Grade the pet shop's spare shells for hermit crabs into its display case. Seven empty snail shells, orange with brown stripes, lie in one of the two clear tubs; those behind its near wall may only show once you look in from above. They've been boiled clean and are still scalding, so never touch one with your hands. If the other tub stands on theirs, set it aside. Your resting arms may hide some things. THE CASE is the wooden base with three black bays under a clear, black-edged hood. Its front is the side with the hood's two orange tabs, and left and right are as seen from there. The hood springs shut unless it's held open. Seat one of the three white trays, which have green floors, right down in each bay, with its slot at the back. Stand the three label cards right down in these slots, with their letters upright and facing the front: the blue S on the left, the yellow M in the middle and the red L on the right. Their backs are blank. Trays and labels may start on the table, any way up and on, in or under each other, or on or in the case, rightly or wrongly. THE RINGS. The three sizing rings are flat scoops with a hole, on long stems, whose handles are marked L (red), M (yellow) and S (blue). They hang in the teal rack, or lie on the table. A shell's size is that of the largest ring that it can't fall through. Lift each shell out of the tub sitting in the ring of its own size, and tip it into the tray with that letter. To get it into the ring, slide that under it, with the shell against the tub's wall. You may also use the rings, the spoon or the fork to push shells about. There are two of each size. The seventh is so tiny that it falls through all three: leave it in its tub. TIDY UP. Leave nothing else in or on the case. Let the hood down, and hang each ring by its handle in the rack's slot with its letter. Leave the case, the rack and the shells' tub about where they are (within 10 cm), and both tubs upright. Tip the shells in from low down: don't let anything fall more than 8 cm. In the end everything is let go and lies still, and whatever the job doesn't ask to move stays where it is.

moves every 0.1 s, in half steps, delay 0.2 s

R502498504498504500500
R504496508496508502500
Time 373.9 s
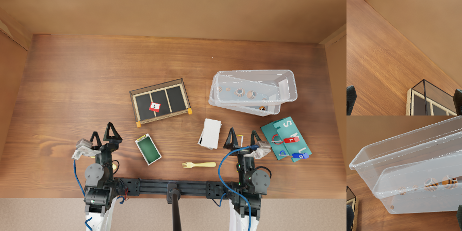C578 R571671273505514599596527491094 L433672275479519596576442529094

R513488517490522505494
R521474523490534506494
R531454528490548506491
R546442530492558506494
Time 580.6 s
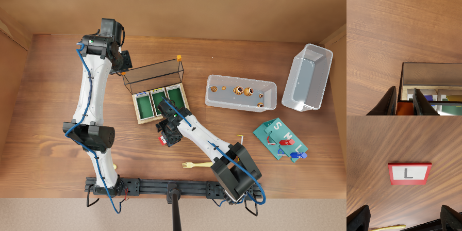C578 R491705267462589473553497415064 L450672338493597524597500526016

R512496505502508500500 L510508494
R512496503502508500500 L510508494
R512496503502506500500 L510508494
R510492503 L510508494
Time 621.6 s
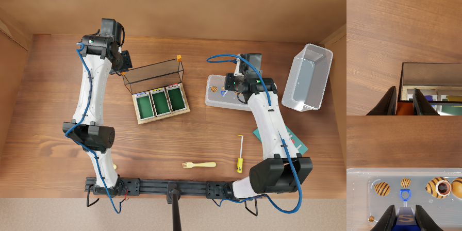C578 R567678326507589545599499488017 L450672338493597525597500526016

R500526504494500500490 L510506494
R500524504494500500490 L510508492
R500524504494500500490 L510508494
R500518504 L510508492
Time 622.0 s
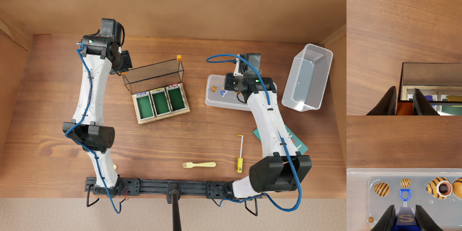C578 R567679326507589544599499488017 L450672338493597525597500526016

R500516504 L508508492
R500516504 L510506492
R500516500 L510508492
R500514498 L510506494
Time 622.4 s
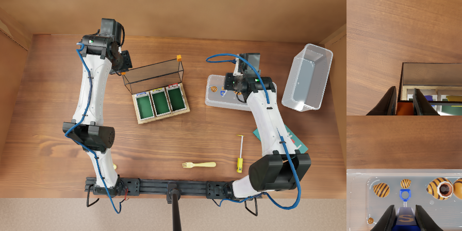C578 R567680327507589544599499488017 L450672338493597525597500526016

R500514498 L510508492
R500514498 L510506494
R500514496 L510508492
R500514496 L510508494
R500514496 L510508492
R500514496 L510508492
R502512500 L508508492
R502512502498500498490 L510508492
R502508508502502498490 L510508492
R505504510504502498490 L510508492
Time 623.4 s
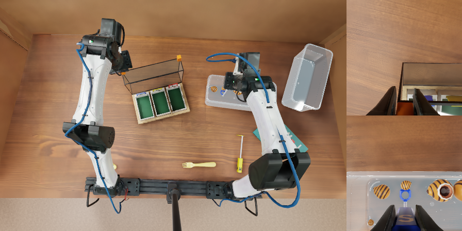C578 R567680328507589544599499488018 L450672338493597525597500526016

R505498516508502498490 L510508492
R505494520512502497490 L510508492
R505492520512502497490 L508508492
R505488512508502498490 L510508492
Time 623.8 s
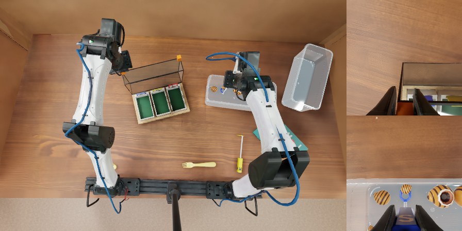C578 R567680331507588548599499487018 L450672338493597525597500526016

R504488504506502498490 L510508492
R504488502 L510508492
R504482502506500498490 L510506492
R504476500508500498490 L508508492
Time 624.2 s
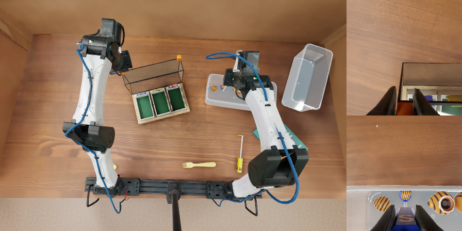C578 R567680333508586550599499486018 L450672338493597525597500526016

R504462494508500498490 L510508494
R503446488510500497490 L510508492
R503428472508500500490 L510506492
R502410456506498502490 L510508492
R502400454508498502490 L510506494
R500392466514498503490 L510508492
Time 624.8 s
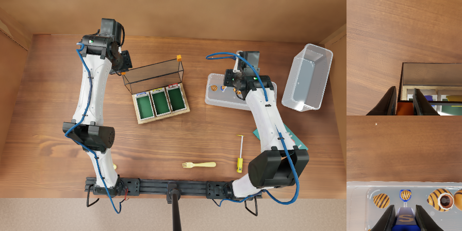C578 R567680330508588548599498486018 L450672338493597525597500526016

R499402482518498503490 L510506494
R498414494520498503490 L508508492
R498424500518498503490 L508506494
R496428500518498503490 L510508492
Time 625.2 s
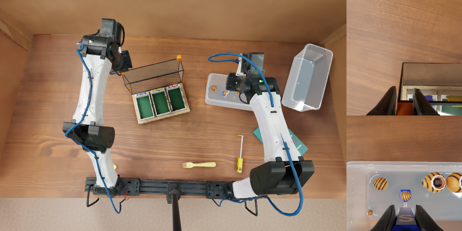C578 R568675325508589545599498486018 L450672338493597525597500526016

R496428500518498503490 L510506494
R496428500518498503490 L508508492
R498434500516498503490 L510508494
R498452500512498501490 L510508492
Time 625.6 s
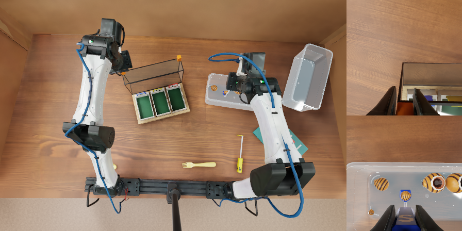C578 R568673325508588546599499486018 L450672338493597525597500526016

R500480498 L510508492
L510508492
R500508498 L510508492
R500508498 L510508492
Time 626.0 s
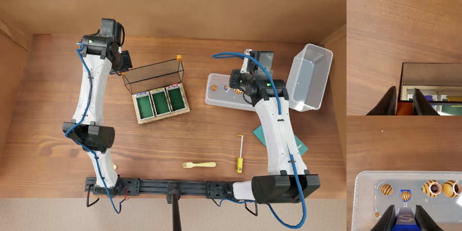C578 R567665325507585553599501486018 L450672338493597525597500526016

R500508498 L510508492
R500508498 L508508492
R500508498 L508506492
R500508498 L510508492
R500508498 L510508492
R500508498 L508506492
R500508498 L510508492
R500494498 L510508492
R500482498 L508508492
R498444502 L510508492
R497406514508500498490 L510506492
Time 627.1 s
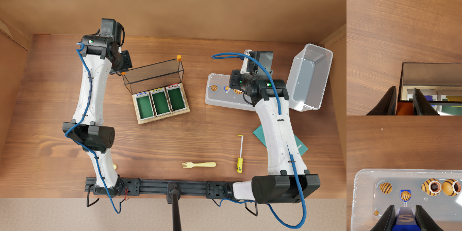C578 R567666324507586551599500487018 L449672338493597525597500526016

R479398517512498497490 L508508492
R462418510508494498490 L510506492
R438458499502490498490 L510508492
R422482494502488498490 L510508492
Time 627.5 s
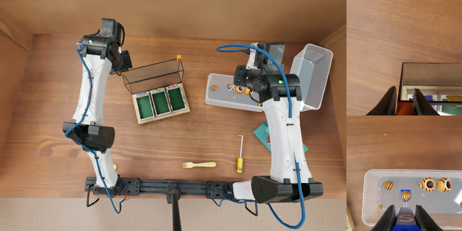C578 R567652322506585552599500488018 L449672338493597525597500526016

R421496490502490498490 L510508492
R423498484502492498490 L510506492
R425500478502492498490 L510508492
R420500472502492498490 L510506492
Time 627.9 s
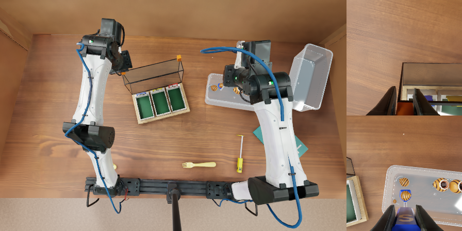C578 R554648321502585553600500497018 L449672338493597525597500526016

R443494479 L510508492
R443492479506496500490 L510508492
R441494475504496500490 L510508492
R422496472506492500490 L508506492
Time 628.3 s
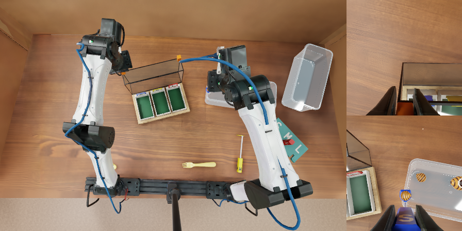C578 R542650317498586551600499505018 L449672338493597525597500526016

R441494481506496502490 L510506492
R443494481506496502490 L508508492
R439494481506496500490 L510506494
R421496474506492500490 L510508492
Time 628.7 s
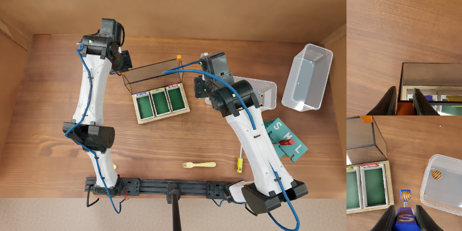C578 R530651313494586551599499512018 L449672338493597525597500526016

R439496481506496500490 L508506492
R441498485504496502490 L508508492
R437500487504496500490 L510506494
R419502482504492500490 L510508492
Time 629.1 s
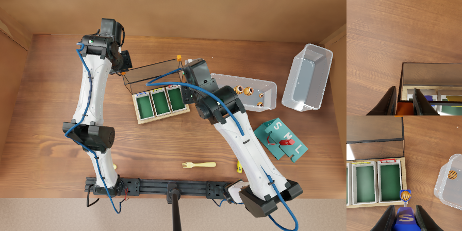C578 R519651309491586551598499519018 L449672338493597525597500526016

R433504491504496500490 L508506494
R434504493504496500490 L508508492
R428502494506496502490 L510506494
R413500488506492502490 L510508492
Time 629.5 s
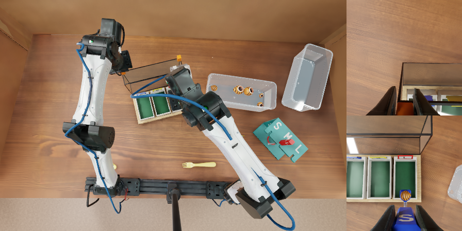C578 R509652304488586550597499526018 L449672338493597525597500526016

R432498493504496502490 L510508492
R432498495504496502490 L510508492
R425500492504496502490 L510508492
R411504482504492500490 L510506492
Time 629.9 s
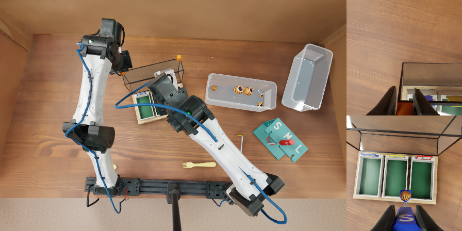C578 R498653301484586549595499532018 L449672338493597525597500526016

R433506487 L510506492
R436510493502498502490 L508508492
R430512500502498506490 L508508492
R438510501502500506490 L510508492
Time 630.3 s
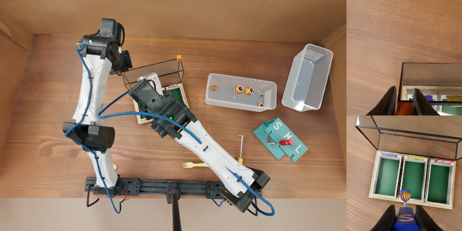C578 R485654298480585548592500539018 L449672338493597525597500526016

R444520511499504512490 L510506492
R451522525499508520490 L508508492
R462528534495512526490 L510506492
R478544535489516529490 L510508492
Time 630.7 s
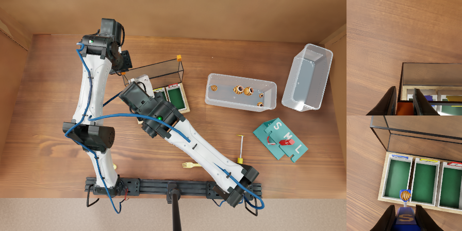C578 R477656299475584548592504540018 L449672338493597525597500526016

R498560532481520529490 L508508492
R509558528478522531490 L510508492
R515544515476524535490 L510506492
R516528507476524539490 L508506492
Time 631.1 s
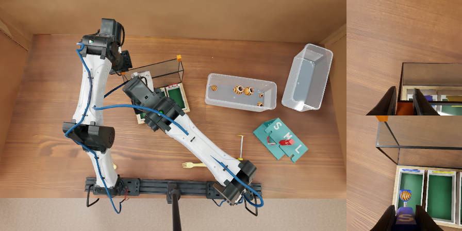C578 R475661304467582547593518533018 L449672338493597525597500526016

R520514501476526543490 L510506492
R522504499478526545490 L510508492
R524506497476526545490 L510506494
R526512497474526545490 L510508492
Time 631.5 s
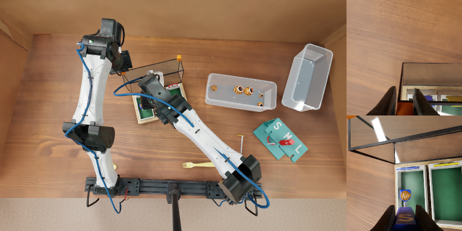C578 R480671308458580543591539516018 L449672338493597525597500526016

R526518499470524544490 L510506492
R528520499468522544490 L508508492
R526520499468520544490 L510508492
R524520497468518546490 L510508492
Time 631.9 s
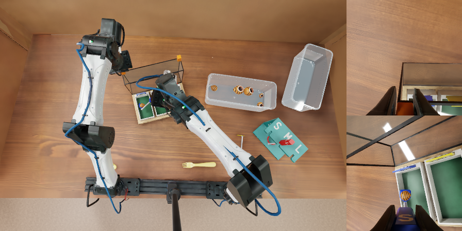C578 R486676309448576539582557498018 L449672338493597525597500526016

R520522495468516546490 L510508492
R520526495468514546490 L510506492
R518530493468510546490 L510508492
R518534493466508548490 L510508492
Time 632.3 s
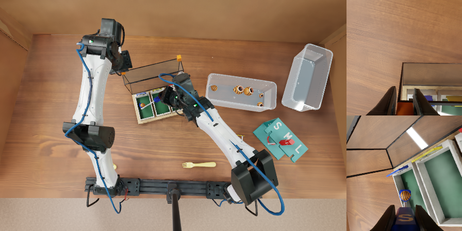C578 R491682311438570536569570484018 L449672338493597525597500526016

R516544491464504548490 L510506492
R511554489462502544490 L508508492
R505554484466500532490 L510506492
R501550480467498528490 L510508492
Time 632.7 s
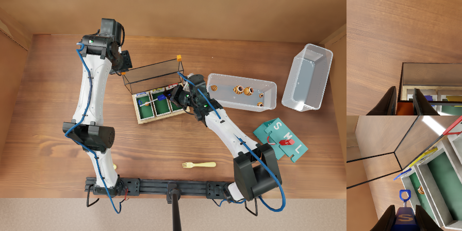C578 R495685314425556534549583473018 L449672338493597525597500526016

R497538484475498527490 L510506492
R501540488475498525490 L510506492
R503544486475498521490 L510508492
R501536486479498515490 L510506492
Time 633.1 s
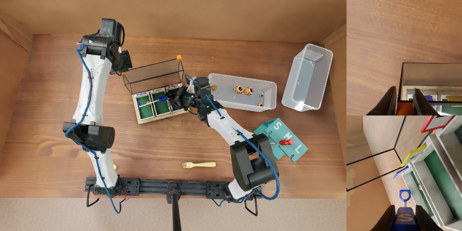C578 R496690313417547530535586464018 L449672338493597525597500526016

R501532486481498513490 L510508492
R501530490483500515490 L510506492
R504534492483500515490 L510506492
R503540490479500515490 L510508492
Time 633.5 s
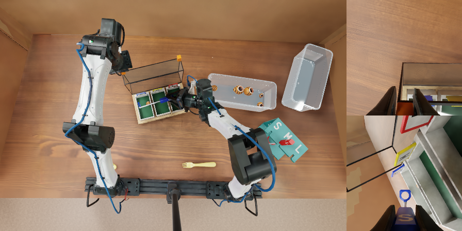C578 R497693313414542527530587460018 L449672338493597525597500526016

R501534488481498511490 L510506492
R499526486484498507490 L510508492
R499518488488498503490 L508506492
R499518490492498502490 L508506492
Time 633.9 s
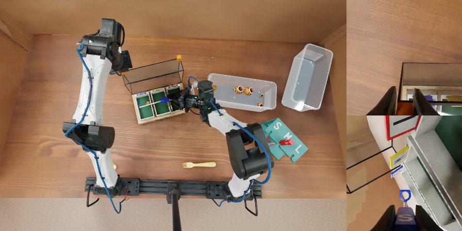C578 R498695313411538526524586455018 L449672338493597525597500526016

R500518492492500502490 L510506492
R500518492492500502490 L510506492
R500516494492500500490 L510508492
R500512496 L508506492
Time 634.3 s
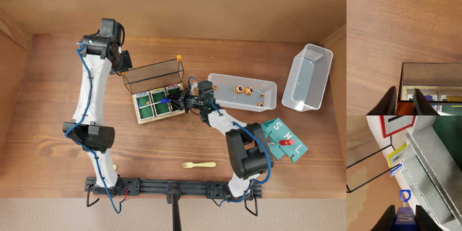C578 R497696312411538525523586454018 L449672338493597525597500526016

R500504498 L510506492
L510506492
L510506494
L510508492
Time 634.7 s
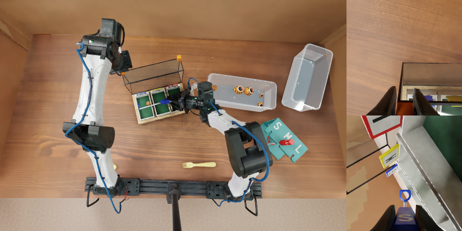C578 R497697312411538524523585452018 L449672338493597525597500526016

L510506494
R496482508506500500490 L510506492
R493462516512500497490 L510506494
R491436516518498493490 L510508492
R489404519527498489490 L510508492
R485372523543496484490 L508508492
R479356521555494481490 L510508492
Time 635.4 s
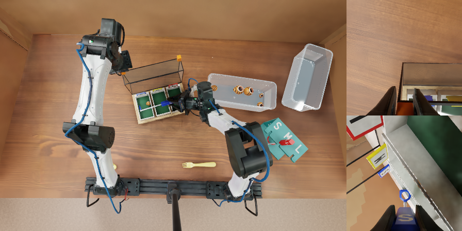C578 R498698310413544521527580447018 L449672338493597525597500526016

R473364515559490475490 L510506492
R475378511559488469490 L508506492
R485388513556490465490 L510508492
R495388512558490463490 L510508492
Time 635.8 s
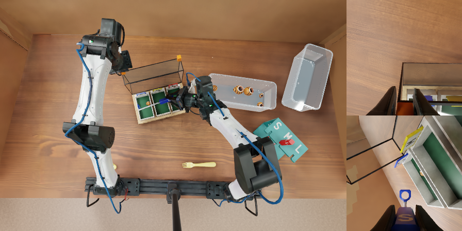C578 R496686309416550523538583458018 L449672338493597525597500526016

R521384517554494463490 L508508492
R541382522552496463490 L510508492
R561390527546500468490 L510508492
R574398528541502472490 L510506492
